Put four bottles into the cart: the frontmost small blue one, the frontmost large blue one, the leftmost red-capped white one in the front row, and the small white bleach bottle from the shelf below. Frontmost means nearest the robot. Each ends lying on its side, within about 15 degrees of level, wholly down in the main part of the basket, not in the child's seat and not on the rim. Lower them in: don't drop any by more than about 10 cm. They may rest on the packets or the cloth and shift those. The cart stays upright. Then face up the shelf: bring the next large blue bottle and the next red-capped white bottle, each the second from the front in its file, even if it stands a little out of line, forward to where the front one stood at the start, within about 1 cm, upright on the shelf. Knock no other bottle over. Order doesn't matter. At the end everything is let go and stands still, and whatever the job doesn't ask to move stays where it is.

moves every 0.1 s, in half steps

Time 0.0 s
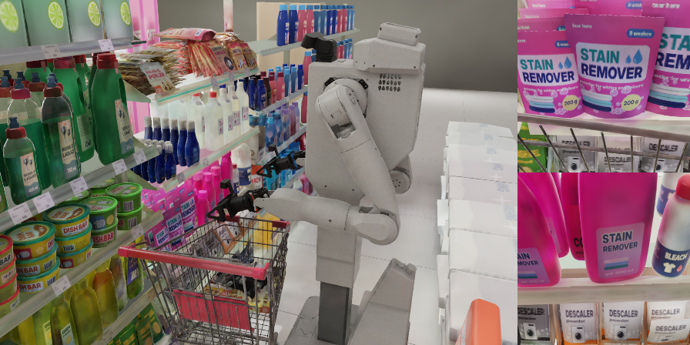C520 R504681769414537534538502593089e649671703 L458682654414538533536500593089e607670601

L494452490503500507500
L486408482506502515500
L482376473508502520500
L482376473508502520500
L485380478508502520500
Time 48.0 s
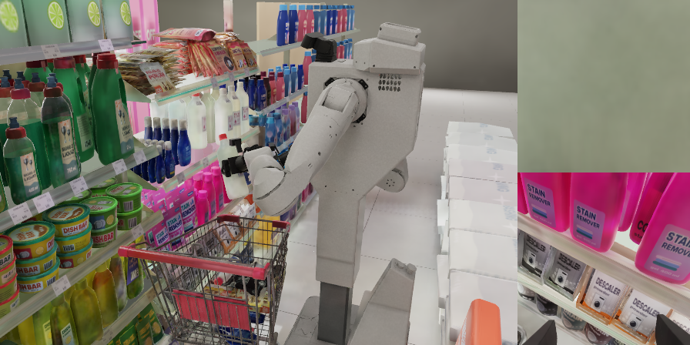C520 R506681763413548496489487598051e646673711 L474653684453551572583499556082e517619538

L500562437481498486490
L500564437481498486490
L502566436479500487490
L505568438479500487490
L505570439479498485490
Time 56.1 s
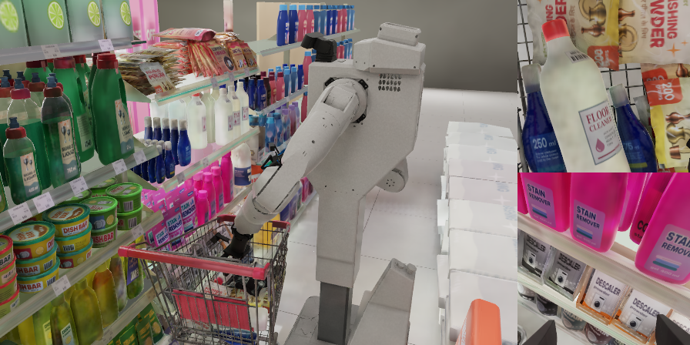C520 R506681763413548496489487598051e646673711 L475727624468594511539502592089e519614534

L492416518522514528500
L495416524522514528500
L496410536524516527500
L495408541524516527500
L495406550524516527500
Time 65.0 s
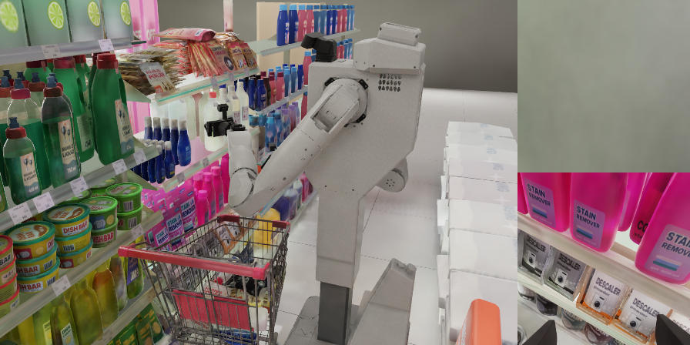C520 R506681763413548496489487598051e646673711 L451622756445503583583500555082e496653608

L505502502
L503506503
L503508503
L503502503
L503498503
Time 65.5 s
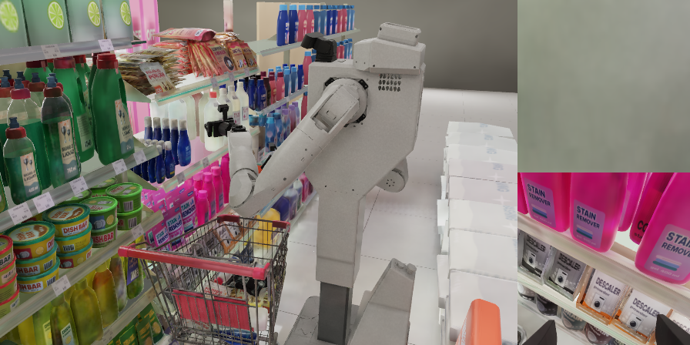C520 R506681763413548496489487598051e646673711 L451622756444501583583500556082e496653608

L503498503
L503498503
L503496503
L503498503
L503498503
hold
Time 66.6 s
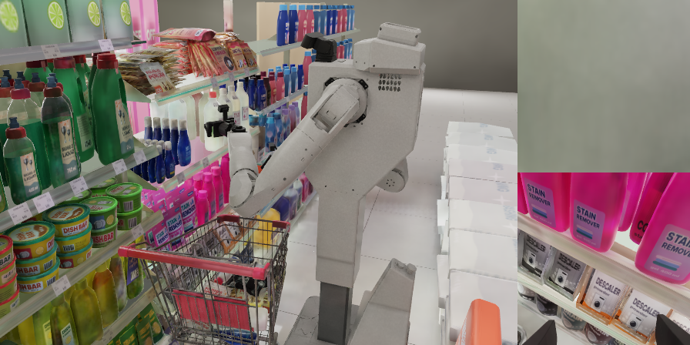C520 R506681763413548496489487598051e646673711 L452622757445500584584499555089e496653607

hold
hold
L512502478
L526502457
L538504441
L540508434
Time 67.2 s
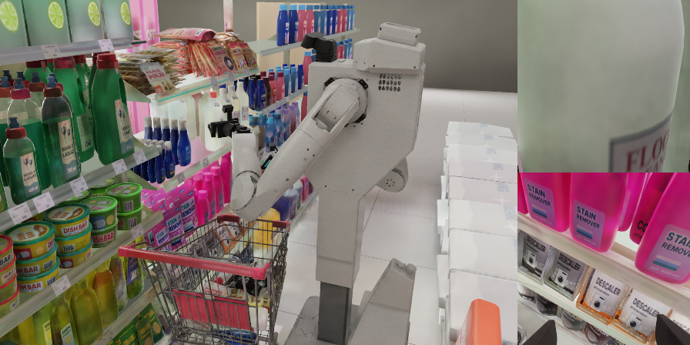C520 R506681763413548496489487598051e646673711 L458621750446500584584499554089e499653601

L539508432
L531506429
L523502425500496500500e535504432
L508498421500490500500e536502435
L503500423497486499500
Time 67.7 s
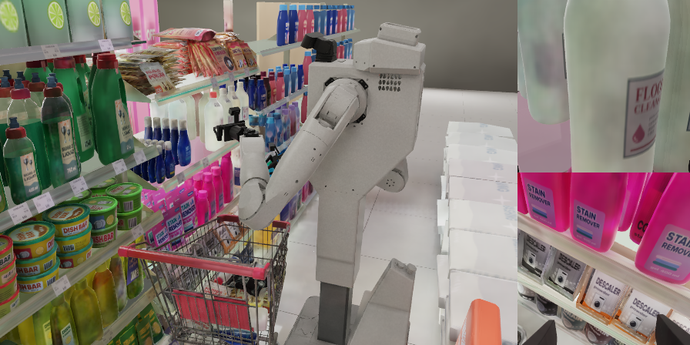C520 R506681763413548496489487598051e646673711 L465620733442499582582499558089e505653585

L496500426497486499500
L484492424498484501500
L475488424500482500500
L478490427499484498500
L480490426499484498500e532494452
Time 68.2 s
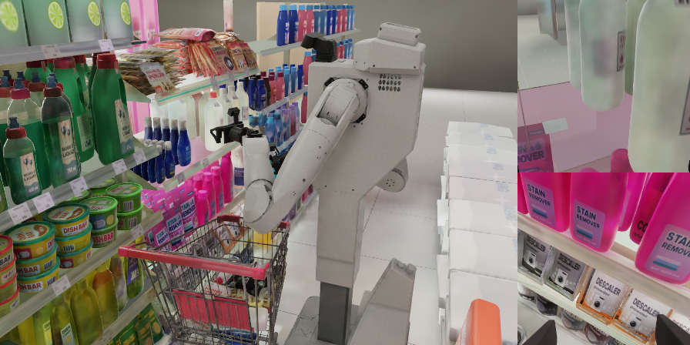C520 R506681763413548496489487598051e646673711 L461616715432500573573499568089e510650572

L479490429498484501500e534498458
L481496428497482499500
L484500431497484499500
L482494430497484499500
L474488426498482501500e535496464
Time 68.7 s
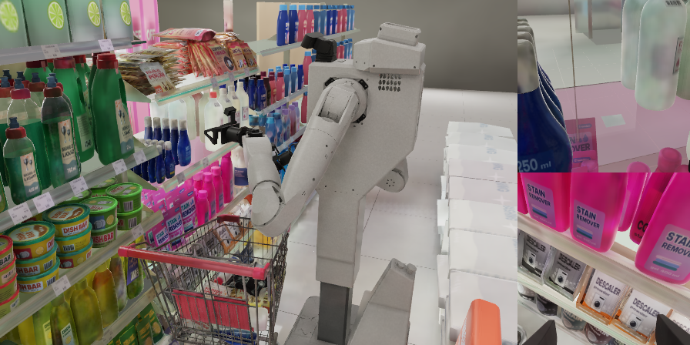C520 R506681763413548496489487598051e646673711 L455613698422500562562500578089e516647562

L474488431500482500500e541504472
L479498437499484498500
L488506461498490496500
L482502477499494498500e520514501
L472496485500494500500e518524517
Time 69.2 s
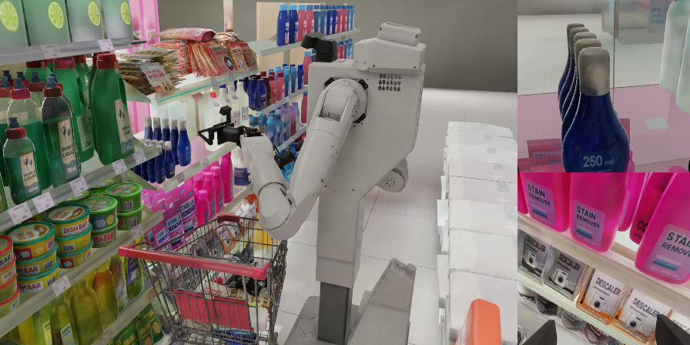C520 R506681763413548496489487598051e646673711 L450609686416499554554500584089e521648558

L472498501
L477510512
L479506511e503524529
L480496510e506526530
L484498509
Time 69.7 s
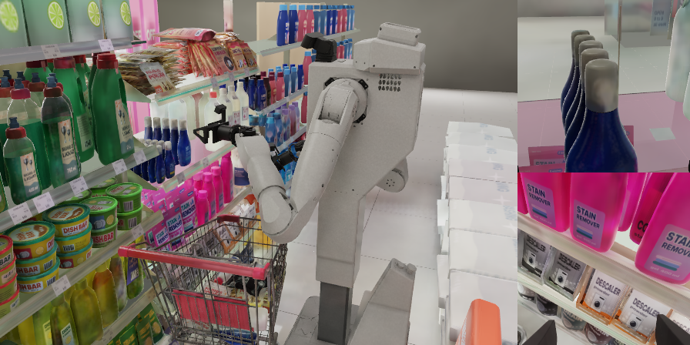C520 R506681763413548496489487598051e646673711 L446609688415500553553499585089e522653564

L483504507
L483504505
L483500507e503516523
L489498505e507516521
L495500504
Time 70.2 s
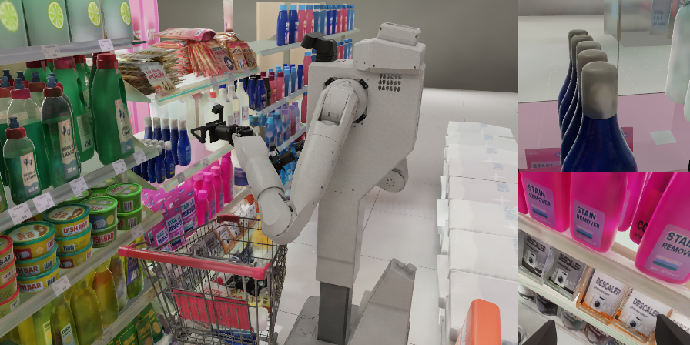C520 R506681763413548496489487598051e646673711 L443610690416500554554499584089e523656568

hold
L497504497
L497504497
L497502497
L497502497
hold
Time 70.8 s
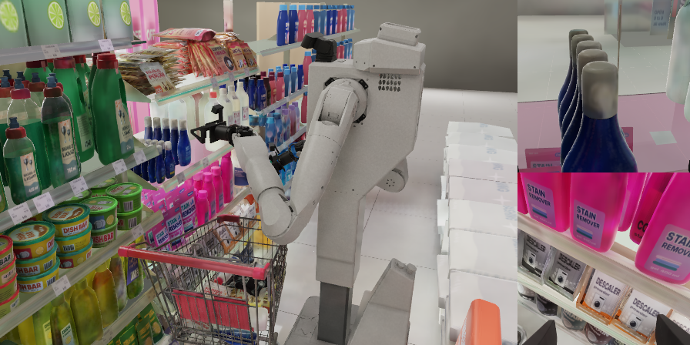C520 R506681763413548496489487598051e646673711 L443610690415500553553499585089e523656569

hold
hold
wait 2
L475502517500500500466
L452502531500500500466
L442496537500498500479
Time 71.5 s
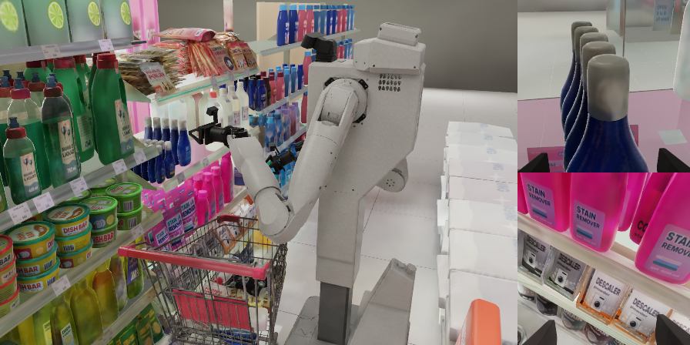C520 R506681763413548496489487598051e646673711 L436612692415502552552500585055e520657572

L464486528e479514548
L473488524e486512538
L477496523
L472500520
L477492518
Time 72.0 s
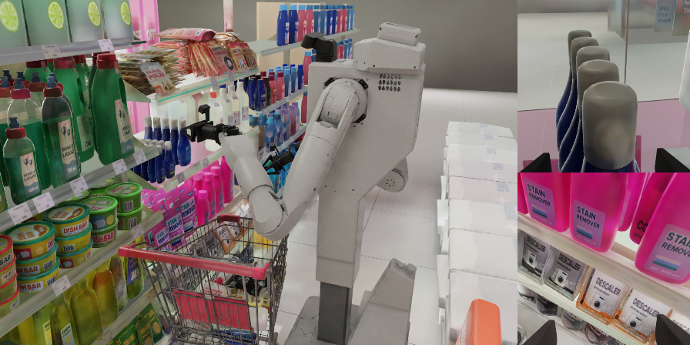C520 R506681763413548496489487598051e646673711 L429611697415501552552500585054e516658579

L485492517
L489496515
L488498513
L488498513
L488496513
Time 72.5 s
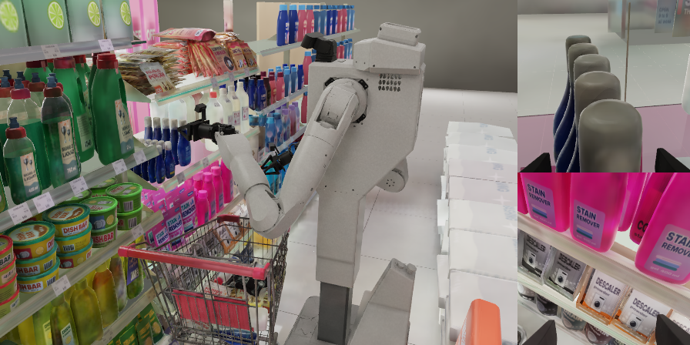C520 R506681763413548496489487598051e646673711 L425611699415501552552500585054e514658582

L492496512
L497494508
L502496506
L502496506
L502498506
L504498505
L502498504
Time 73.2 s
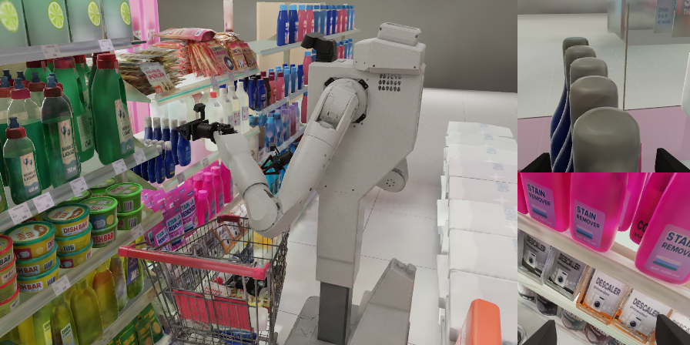C520 R506681763413548496489487598051e646673711 L425611700415501552552499585054e513658584

hold
hold
hold
hold
hold
L500500500500500500460
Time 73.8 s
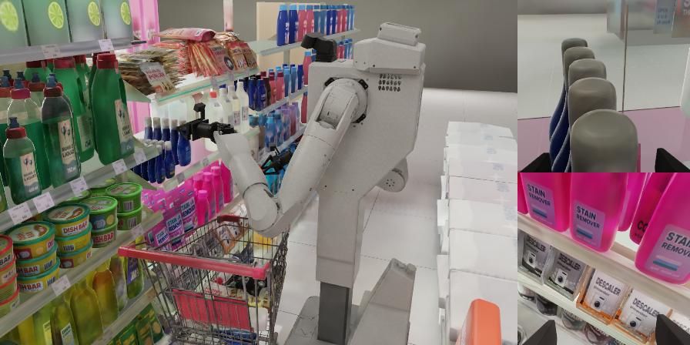C520 R506681763413548496489487598051e646673711 L425611701415501552552499585048e513658584

L500500500500500500460
L500500500500500500460
L500500500500500500471
L500500500500500500471
L500500500500500500471
L506490498
L509480496
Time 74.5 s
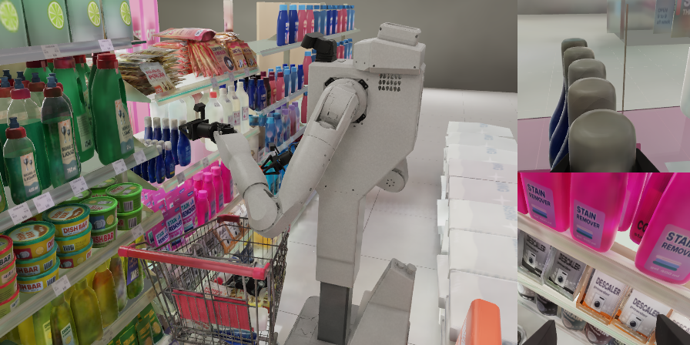C520 R506681763413548496489487598051e646673711 L425611701415501553553500585030e513658584

L521484489
L533488484
L533490480
L525492477
L520492481
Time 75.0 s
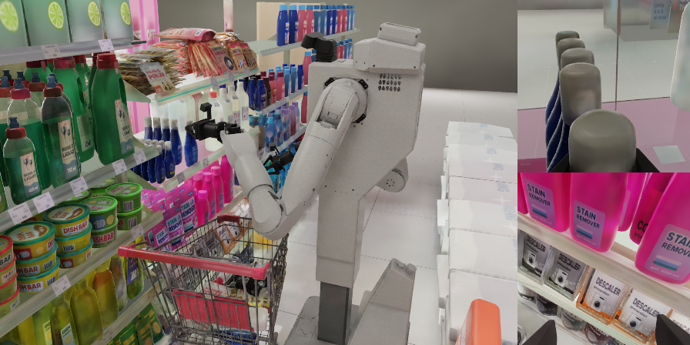C520 R506681763413548496489487598051e646673711 L432611699416503554554499584030e516659581

L515490485
L511490489
L505496491
L503502492e514508497
L503506492e517508495
